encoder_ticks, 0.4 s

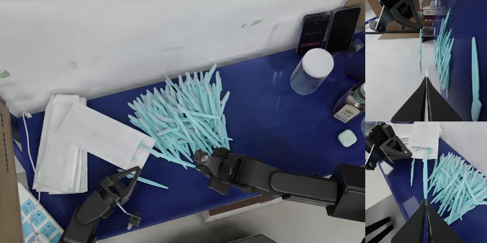R joints -40 35 67 -110 -50 -10 51, 398 -23 114, 38 57 -73, 83 -56 -1, 3. L joints 23 -42 -56 81 -43 24 28, 435 137 88, 49 -87 0, 0 0 -100, 1. Camera 219 74 1221, 27 -7 -96, -25 -97 0
1589,2444,2808,791,1478,1929,2633,3,2311,1566,1407,2968,1562,2317,2363,1

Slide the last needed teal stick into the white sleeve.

1605,2423,2805,773,1501,1910,2664,0,2311,1566,1407,2968,1562,2317,2363,0
